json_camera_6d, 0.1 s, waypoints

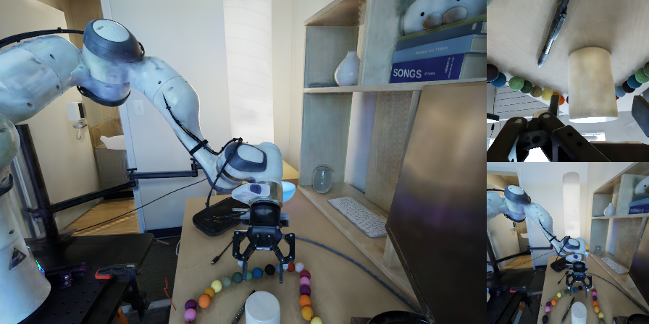R 40 253 503, -9 85 -53, 98 -1 -19, 74. Camera 456, -3 -96 -28
{"arm": {"position": [0.040, 0.253, 0.503], "rotation": [0.162, 0.533, 0.830, 0.982, -0.009, -0.186], "gripper": 0.074}}

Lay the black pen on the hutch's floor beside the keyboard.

{"arm": {"position": [0.027, 0.256, 0.531], "rotation": [0.258, 0.489, 0.834, 0.943, 0.061, -0.327], "gripper": 0.046}}
